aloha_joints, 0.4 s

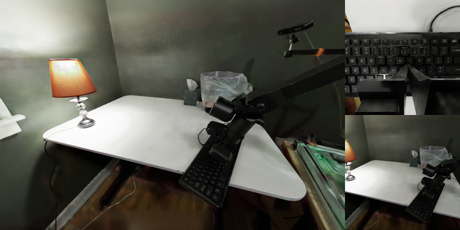R joints 5 105 67 -34 4 11, 390 19 41, 32 -5 -95, -13 -99 1, 0. Camera 373 419 385, 43 -79 -44, -88 -48 0
[0.081, 1.825, 1.164, -0.595, 0.075, 0.193, 0.00]

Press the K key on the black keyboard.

[0.052, 1.839, 1.111, -0.524, 0.068, 0.159, 0.00]
